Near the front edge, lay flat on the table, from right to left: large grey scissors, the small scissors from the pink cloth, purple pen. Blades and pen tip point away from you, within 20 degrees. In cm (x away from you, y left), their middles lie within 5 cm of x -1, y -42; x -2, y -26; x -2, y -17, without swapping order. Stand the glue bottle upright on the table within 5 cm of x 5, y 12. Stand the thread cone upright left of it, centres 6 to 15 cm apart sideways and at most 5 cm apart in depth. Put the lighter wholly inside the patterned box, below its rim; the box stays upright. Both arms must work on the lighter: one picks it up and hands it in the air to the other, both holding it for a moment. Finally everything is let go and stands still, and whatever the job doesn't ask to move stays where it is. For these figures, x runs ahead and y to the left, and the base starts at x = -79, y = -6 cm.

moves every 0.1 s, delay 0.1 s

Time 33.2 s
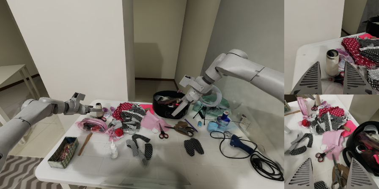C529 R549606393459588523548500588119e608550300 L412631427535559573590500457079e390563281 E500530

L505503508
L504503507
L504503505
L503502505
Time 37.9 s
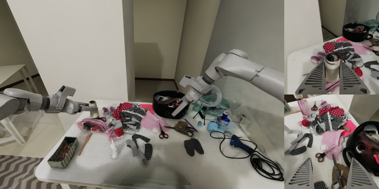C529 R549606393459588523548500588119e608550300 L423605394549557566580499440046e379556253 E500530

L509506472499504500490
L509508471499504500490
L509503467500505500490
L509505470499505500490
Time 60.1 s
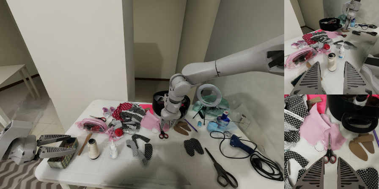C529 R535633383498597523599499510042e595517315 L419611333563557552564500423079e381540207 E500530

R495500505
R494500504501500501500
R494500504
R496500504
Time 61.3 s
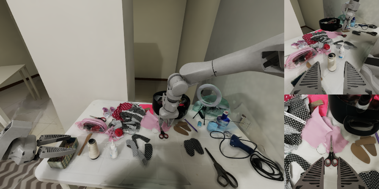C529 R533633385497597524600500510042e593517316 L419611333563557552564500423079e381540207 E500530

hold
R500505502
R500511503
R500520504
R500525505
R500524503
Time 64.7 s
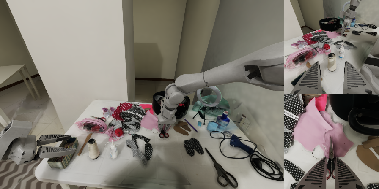C529 R533645387498597523599500510024e590525317 L419611333563557552564500423079e381540207 E500530

R504483493
R503491497
R501495500
R501498501
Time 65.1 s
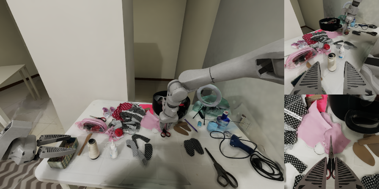C529 R534641385497597524599500511024e593521316 L419611333563557552564500423079e381540207 E500530

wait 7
R502499492
R505499484
R510499475500501500490
R512499471
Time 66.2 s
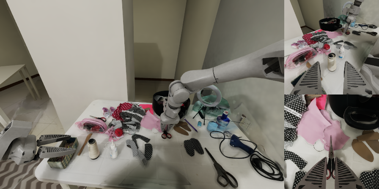C529 R536640379498597523600500509024e598520313 L419611333563557552564500423079e381540207 E500530

R513498469501502500490
R513497468
R508498481
R508498481500501500490
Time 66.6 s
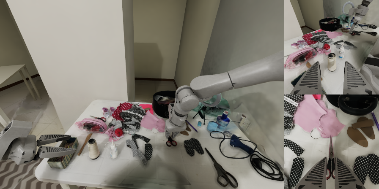C529 R540640367498597524600500507024e605518308 L419611333563557552564500423079e381540207 E500530

R511498474e514488487
R509498477e510485490
R506494481502501501490
R508495475
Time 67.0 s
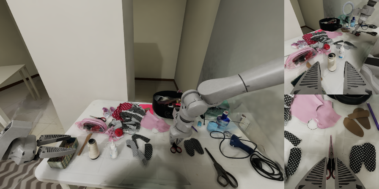C529 R544640358499597523600500506024e610515303 L419611333563557552564500423079e381540207 E500530

R509498475
R509497476501501500490e511490486
R511497471501502500490e511488484
R508495474
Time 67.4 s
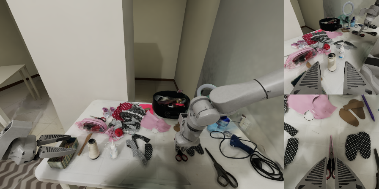C529 R549640345500597523600499504024e616513296 L419611333563557552564500423079e381540207 E500530

R508497475501501501490
R509500473
R508501475e510496484
R505500483501501500490e505494490
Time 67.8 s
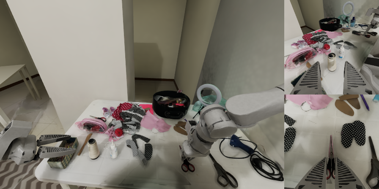C529 R554641331500597523600499502024e621512289 L419611333563557552564500423079e381540207 E500530

R501504494
R501511496
R502514493
R501512494
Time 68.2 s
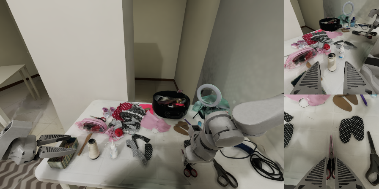C529 R555644330500597525600499501024e622512287 L419611333563557552564500423079e381540207 E500530

R500509495
R500508496
R499505498
R499505499
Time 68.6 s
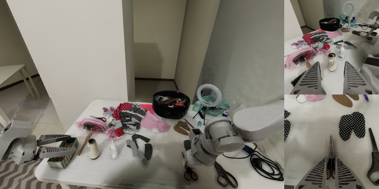C529 R555646328500597524600499501024e622514288 L419611333563557552564500423079e381540207 E500530

R499506501
R499506501
R499506501
R498504501
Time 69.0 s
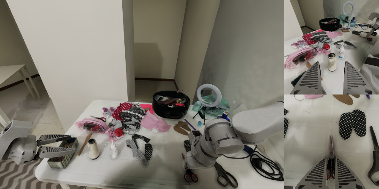C529 R555648328501597524600499501024e622515288 L419611333563557552564500423079e381540207 E500530

R498502501
R498501502
R498500502
R498500502
R498500501
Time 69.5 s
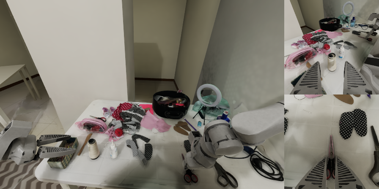C529 R555649328500597524600499501024e622515289 L419611333563557552564500423079e381540207 E500530

hold
hold
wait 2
R500500501500501501514
hold
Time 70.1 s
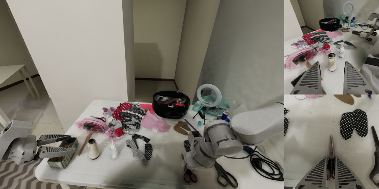C529 R554649328500597524600500502024e622515289 L419611333563557552564500423079e381540207 E500530

hold
R501500499500500500490
R501501499500500500488
R501500500500500500494
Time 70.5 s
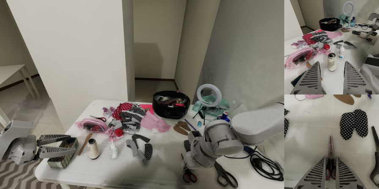C529 R555649328500597525600500501027e622515288 L419611333563557552564500423079e381540207 E500530

hold
hold
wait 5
R500500500500500500515
R500500500500500500515
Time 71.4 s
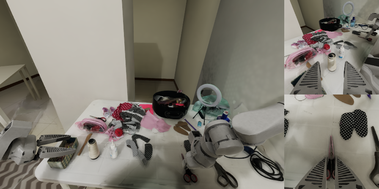C529 R555649328500597525600500501027e622515288 L419611333563557552564500423079e381540207 E500530

R500500500500500500508
hold
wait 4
R500490500
R500480500
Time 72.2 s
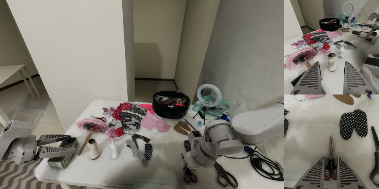C529 R555648328500597525600500501037e622514287 L419611333563557552564500423079e381540207 E500530

R503470507500499500500
R507464514
R511472527502497500500
R515483535503496500500
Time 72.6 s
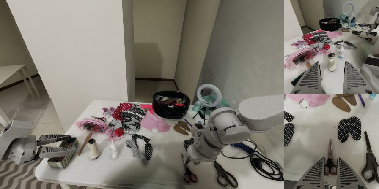C529 R556638331499597524600500504037e624509283 L419611333563557552564500423079e381540207 E500530

R515491530502497500500
R516495531501497500500e503506496
R517498533501496500500e503512497
R518501531501497500500
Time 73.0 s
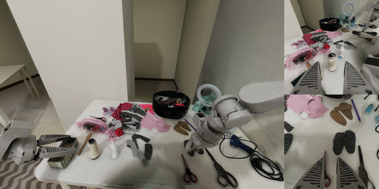C529 R562634344498596527600500509037e624507281 L419611333563557552564500423079e381540207 E500530

R517502529501497500500
R517500532501496500500
R517500530501496500500e500512504
R517501530501496499500e500514504
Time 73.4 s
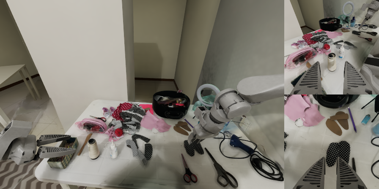C529 R570633359495595529599500516037e624509282 L419611333563557552564500423079e381540207 E500530

R518505526500497500500
R516504524500497500500
R516502527501496500500
R516501531501496500500
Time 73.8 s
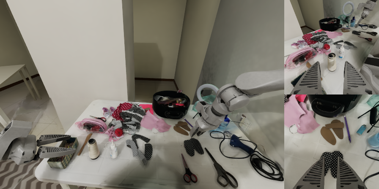C529 R576634370494595530598500521037e623511285 L419611333563557552564500423079e381540207 E500530

R514501526501497500500
R514501526501496500500
R515501529501496500500
R513501524500497500500e494507512
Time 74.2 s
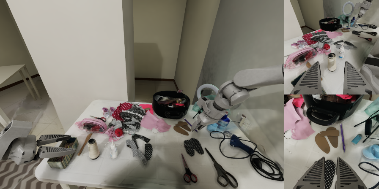C529 R582633380492595531597500525037e621511289 L419611333563557552564500423079e381540207 E500530

R510502519500497500500e494509510
R510505516
R509503516500498500500
R506501514
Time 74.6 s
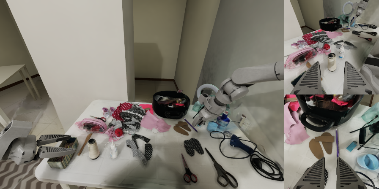C529 R587633389490594532596500529037e618513294 L419611333563557552564500423079e381540207 E500530

R503501508
R502501507500499500500
R502501508501498500500
R502501508
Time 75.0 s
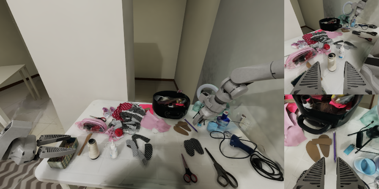C529 R589634392490594532595500531037e617514296 L419611333563557552564500423079e381540207 E500530

R501500507
R500500507
R500500507
R500500507500498500500
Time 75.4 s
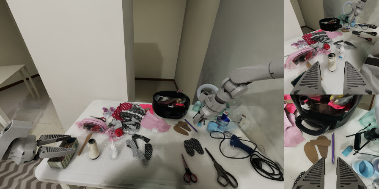C529 R590634394490594532595500531037e616514297 L419611333563557552564500423079e381540207 E500530

R500500506
R499500503
R498501501
R498501501
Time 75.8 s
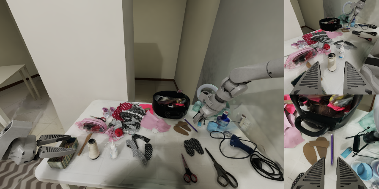C529 R591633395489594532595500533037e615515298 L419611333563557552564500423079e381540207 E500530

R498500501
R498500501
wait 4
R500506502500500501490
R500511504500500501490
R500520508501500500495
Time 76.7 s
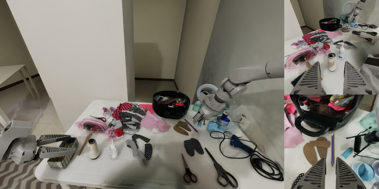C529 R590635396489594532594500533029e614516299 L419611333563557552564500423079e381540207 E500530

R499523510
R498522507
R498518506
R498515505
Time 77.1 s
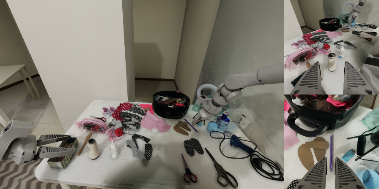C529 R590642399489594532594500533026e612520301 L419611333563557552564500423079e381540207 E500530

R498513504
R498510504
R498507503
R498506503
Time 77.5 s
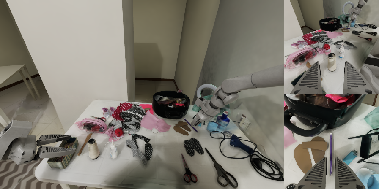C529 R590647400489594532594500533026e610523304 L419611333563557552564500423079e381540207 E500530

R498505503
R498505503
R498505503
R498505503
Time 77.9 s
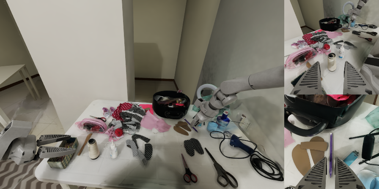C529 R590649401489594532594499533026e610525304 L419611333563557552564500423079e381540207 E500530

R498503502
R498501501
R498499501
R499499502
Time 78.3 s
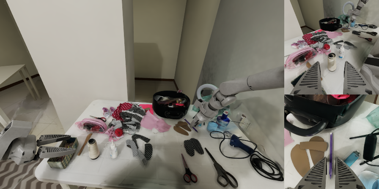C529 R590650401489594532594499533026e609525305 L419611333563557552564500423079e381540207 E500530

R499499502
R499499502
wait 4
R500500500500500500474
R500500500500500500474
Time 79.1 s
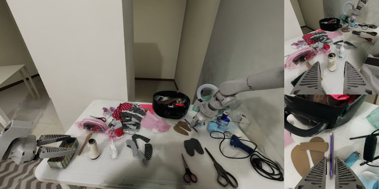C529 R590650402489594533594500533017e609525305 L419611333563557552564500423079e381540207 E500530

R500500500500500500492
R500500500500500500494
R500500500500500500494
R500500500500500500494
R500494500
R499489499
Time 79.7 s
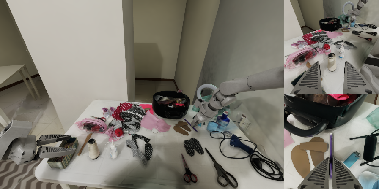C529 R589650402489594533594500533007e609525305 L419611333563557552564500423079e381540207 E500530

R498481495
R497477492
R496480491
R496485491
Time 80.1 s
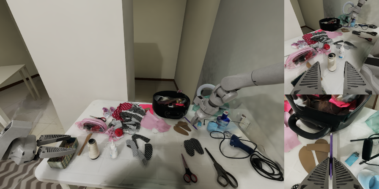C529 R587643400488594533594500533007e611521303 L419611333563557552564500423079e381540207 E500530

R500493494
R502498497
R503500498
R503501498
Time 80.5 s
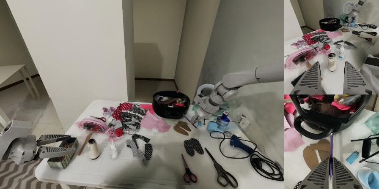C529 R586640399489594533594500533007e612518302 L419611333563557552564500423079e381540207 E500530

R502501498
R502501498
R502501499
R502501499
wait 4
R498500497499496500494
R495500494499492500494
R490499490500487500494
R485498487501483500494
